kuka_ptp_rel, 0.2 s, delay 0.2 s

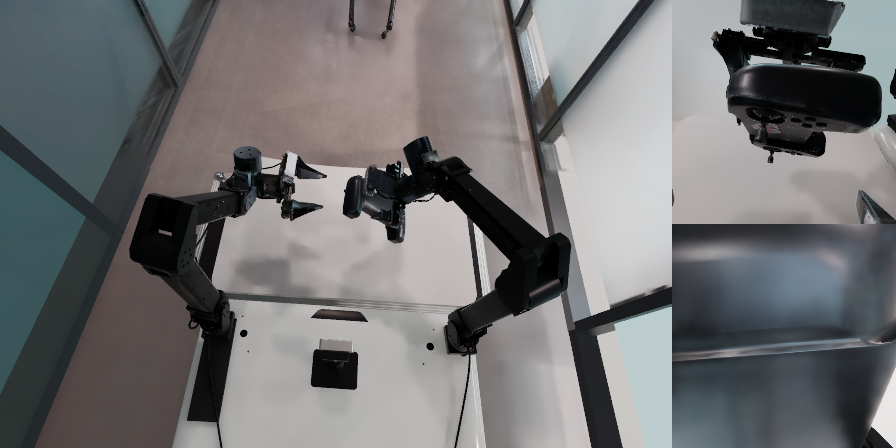R joints 24 84 70 -47 -25 -54, 297 -80 156, 15 57 -81, 99 -10 11, 79. L joints -13 91 43 29 77 20, 300 64 190, -1 -100 -6, -100 1 2, 87. Camera -174 5 920, 47 2 -88, 6 -100 1

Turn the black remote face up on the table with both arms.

R: PTP_REL {A1 -1.91, A2 0.11, A3 -6.60, A4 15.97, A5 -12.36, A6 8.34}
R: GRIP(38.6)
L: GRIP(87.8)
